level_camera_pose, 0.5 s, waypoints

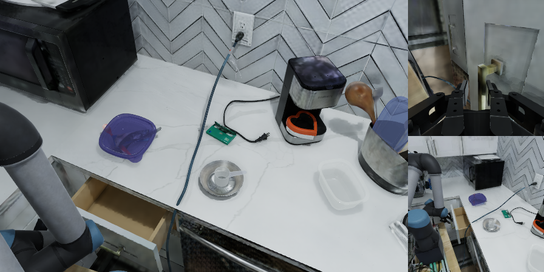R -367 989 438, 46 81 37, 36 -55 75, 26. Camera 838, 0 74 68, 100 0 0
R408747359546581537536445575026

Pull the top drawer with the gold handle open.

R404747352545582534537448577026
